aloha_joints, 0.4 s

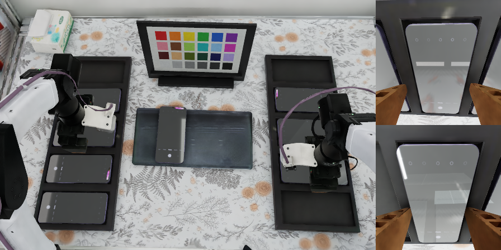R joints 2 94 53 -48 0 -87, 264 -296 32, 0 0 -100, 100 -2 0, 75. L joints -2 111 76 -53 -1 89, 361 297 40, 4 1 -100, -100 0 -4, 89. Camera -6 -3 863, 42 3 -91, 2 -100 -2
[-0.035, 1.941, 1.330, -0.919, -0.024, 1.552, 0.90, 0.038, 1.644, 0.918, -0.839, -0.007, -1.520, 0.77]

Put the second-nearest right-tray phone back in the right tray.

[-0.035, 1.941, 1.330, -0.919, -0.024, 1.552, 0.90, 0.038, 1.650, 0.919, -0.838, -0.008, -1.521, 0.67]
